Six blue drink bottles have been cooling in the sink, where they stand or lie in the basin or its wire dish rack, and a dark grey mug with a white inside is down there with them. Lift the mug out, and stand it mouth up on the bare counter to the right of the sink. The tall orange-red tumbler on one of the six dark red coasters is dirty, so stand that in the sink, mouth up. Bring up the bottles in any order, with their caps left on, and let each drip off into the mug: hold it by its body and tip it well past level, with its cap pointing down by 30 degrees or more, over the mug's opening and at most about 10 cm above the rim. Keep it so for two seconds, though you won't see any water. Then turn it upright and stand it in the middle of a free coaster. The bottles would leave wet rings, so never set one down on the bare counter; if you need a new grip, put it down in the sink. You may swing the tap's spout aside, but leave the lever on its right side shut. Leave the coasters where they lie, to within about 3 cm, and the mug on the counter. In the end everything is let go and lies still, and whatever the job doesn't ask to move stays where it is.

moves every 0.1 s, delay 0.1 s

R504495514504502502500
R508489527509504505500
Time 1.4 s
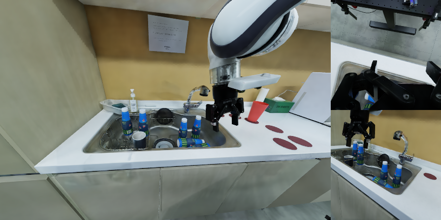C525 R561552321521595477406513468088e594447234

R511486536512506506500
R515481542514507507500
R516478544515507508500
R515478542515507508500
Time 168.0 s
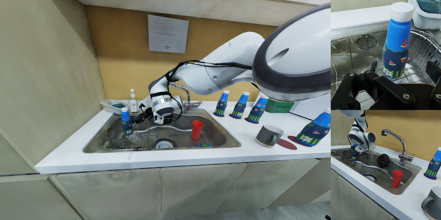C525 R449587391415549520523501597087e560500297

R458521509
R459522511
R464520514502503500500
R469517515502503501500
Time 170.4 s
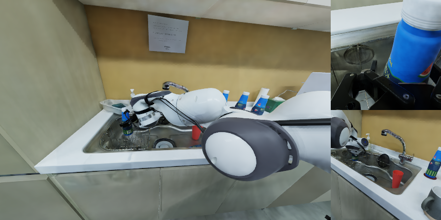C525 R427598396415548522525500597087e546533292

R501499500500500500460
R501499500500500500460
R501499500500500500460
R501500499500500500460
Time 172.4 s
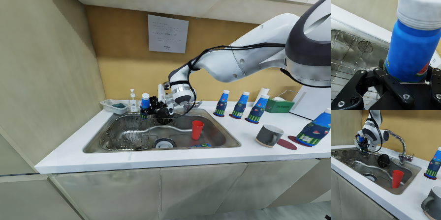C525 R466564393405532507490452587066e579487299

R544475479518491503490
R544476479518491503490
R544476478519491503490
R542478478519491503490
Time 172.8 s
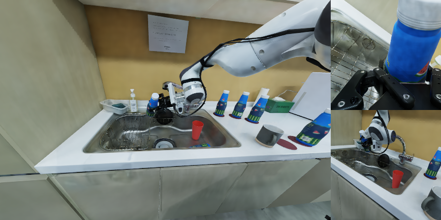C525 R478560390404529503484440579066e586481297

R544478479519491503490
R546479479520491503490
R542481480519492502490
R543483479519491502490
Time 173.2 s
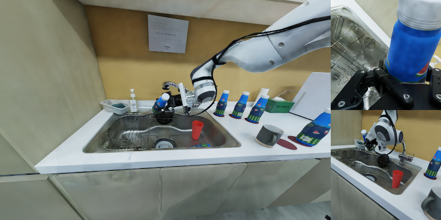C525 R490556388403525500481427566066e593476294

R544483479520491502490
R542484480519491502490
R544484481520492502490
R546485481521492502490
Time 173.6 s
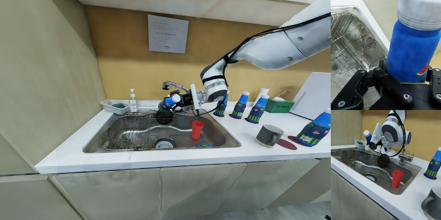C525 R503553384403523496479417552066e599472292

R543485481520492502490
R545485481521492502490
R545485481522492502490
R544486482521492502490
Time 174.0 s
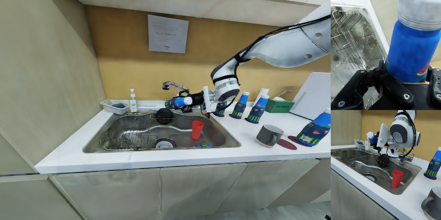C525 R518550381403521492477408533066e605470289

R545486482521492502490
R545486482522492502490
R540487484520493502490
R541487484521493503490
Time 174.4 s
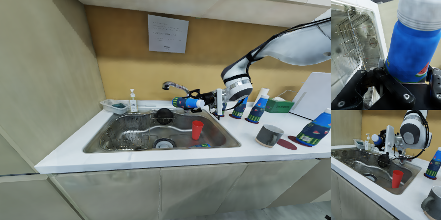C525 R532548378403521488478404515066e609468286

R542488483521493503490
R538488484520494503490
R540488484521494503490
R542488484522493503490
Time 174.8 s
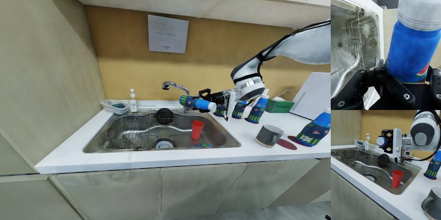C525 R543547375403520486480402500066e613467285

R539488484521493502490
R541488485521494503490
R542488486522493503490
R539488487521494503490
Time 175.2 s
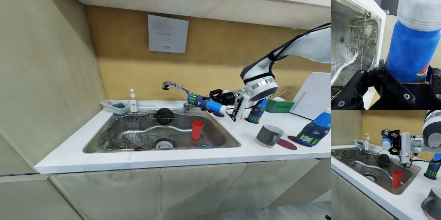C525 R555546371403520483483403483066e617467283

R541488488522493503490
R542487489522493504490
R539487490521493503490
R541488490522493504490
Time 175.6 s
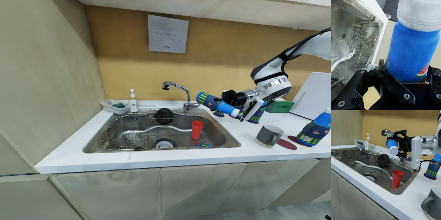C525 R568545367404520481487407466066e621466281

R542489490523493504490
R540489491522493504490
R542490492522493504490
R543490492523493505490
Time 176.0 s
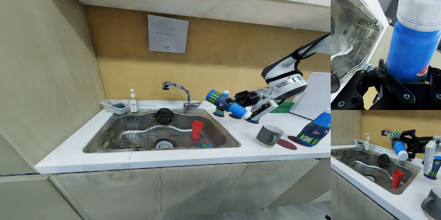C525 R581543364405522479491414450066e624467280

R540491493522493505490
R542492494522493505490
R544493494523493506490
R541494495522493505490
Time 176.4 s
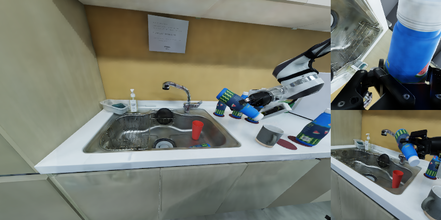C525 R594542360405523478497424436066e628467278

R543493495522493505490
R545493494523492505490
R542493495522492505490
R541493496521493505490
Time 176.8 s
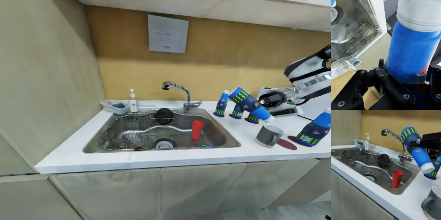C525 R606541357406524476503436423066e633469278

R536494497520494505490
R531494498518494505490
R526495499517495504490
R522495500515495504490
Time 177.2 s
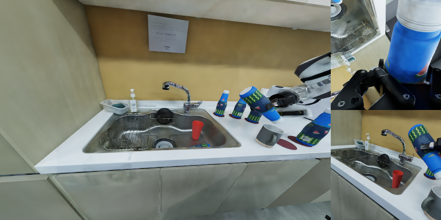C525 R617541354406525476508447415066e637471278

R515495501512496503490
R512495501511496503490
R511495502510496503490
R511495501510497503490
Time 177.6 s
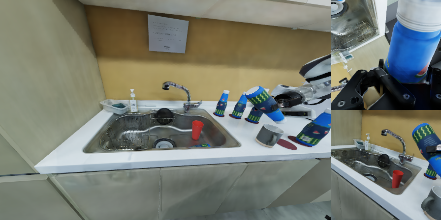C525 R622541354407525475510453412066e639473278

R512495501510497503490
R512495501510497503490
R511495501510497503490
R508495502509497502490
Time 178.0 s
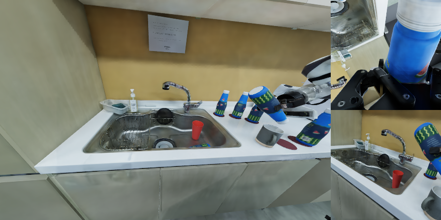C525 R625540353407526475512457411066e640474278

R505495503508498502490
R503495503507498502490
R502495503506498502490
R502495503506498502490
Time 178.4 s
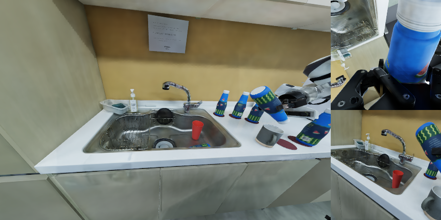C525 R626540353407526475512458410066e641474278

R502496503506498502490
R502496503505498502490
R501498502503499502490
R500499502
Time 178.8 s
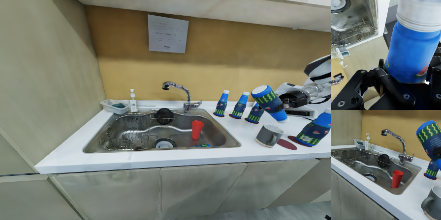C525 R626539353407526475514462409066e641474278

hold
hold
R498499501
R498498501
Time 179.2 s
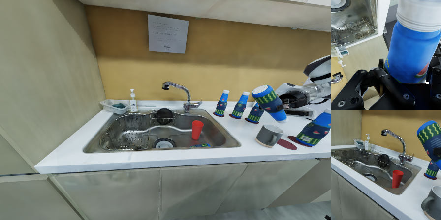C525 R627540353407525474515463408066e641475278

R499498501
R499498500
hold
hold
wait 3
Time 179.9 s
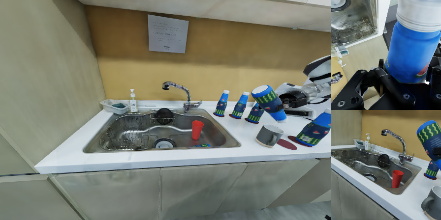C525 R626539353407525474515464408066e642475278

hold
hold
hold
hold
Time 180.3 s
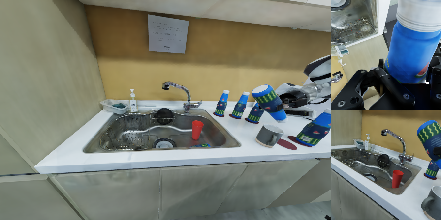C525 R627539354407525475515464408066e642475278

hold
hold
hold
hold
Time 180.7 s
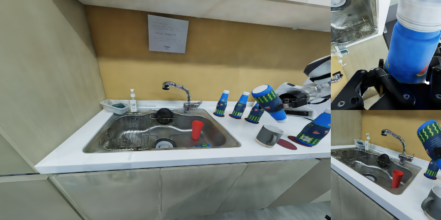C525 R626539354407525475515464408066e642475278

hold
hold
hold
hold
